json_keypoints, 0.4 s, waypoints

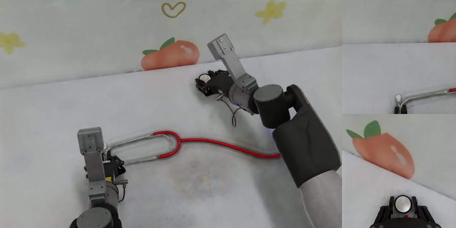R 631 -95 22, 71 33 -62, 43 -90 0, 35. L 457 186 15, 79 0 -62, 0 -100 0, 7. Camera 131 82 827, 45 -7 -89, -16 -99 0
{"right": {"points": [545.3, -134.8, 96.7, 618.9, -70.0, 22.3, 642.3, -119.4, 22.5]}, "left": {"points": [362.2, 186.2, 89.4, 456.7, 172.3, 15.4, 456.7, 199.8, 15.4]}}

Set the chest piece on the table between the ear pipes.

{"right": {"points": [545.2, -134.8, 96.8, 626.2, -85.7, 22.4, 634.8, -103.8, 22.5]}, "left": {"points": [351.4, 232.2, 100.0, 445.9, 225.2, 25.7, 445.3, 245.2, 25.8]}}
